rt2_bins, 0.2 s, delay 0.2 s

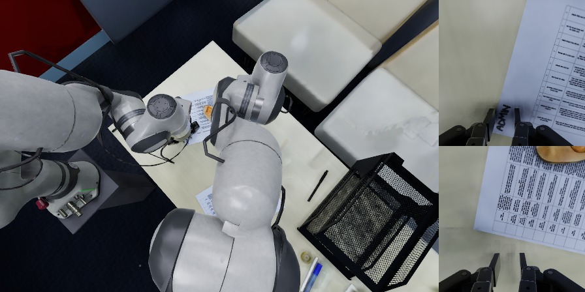R 658 -12 37, 1 2 -100, 31 95 2, 28. L 395 116 14, 3 0 -100, 96 -29 3, 29. Camera 340 -113 852, 14 12 -98, 67 -75 0

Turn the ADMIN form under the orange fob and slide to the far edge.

0 137 117 125 128 128 128 174 136 121 128 128 128 128 173
